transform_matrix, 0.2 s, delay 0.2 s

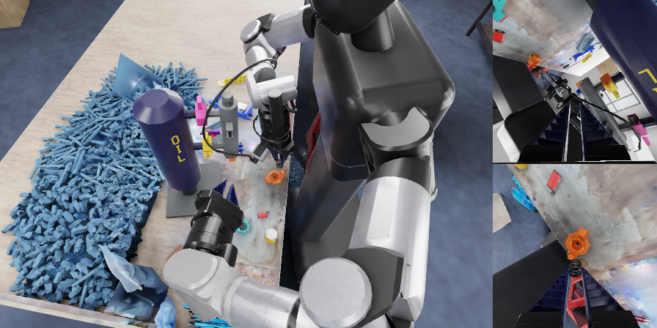R 139 -38 90, -12 21 -97, 70 -68 -23, 24. L 308 136 257, -16 -88 -44, 77 -39 51, 19. Camera 278 469 887, -3 -53 -85, -100 5 0
right matrix: 0.705 0.698 -0.121 0.139 0.706 -0.677 0.208 -0.038 0.063 -0.232 -0.971 0.090; gripper: 0.024
left matrix: 0.624 0.765 -0.158 0.308 0.257 -0.392 -0.883 0.136 -0.738 0.510 -0.442 0.257; gripper: 0.019

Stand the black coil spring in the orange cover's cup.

right matrix: 0.822 0.568 -0.049 0.146 0.569 -0.813 0.127 -0.017 0.032 -0.132 -0.991 0.087; gripper: 0.000
left matrix: 0.623 0.766 -0.158 0.308 0.257 -0.392 -0.883 0.136 -0.738 0.510 -0.442 0.257
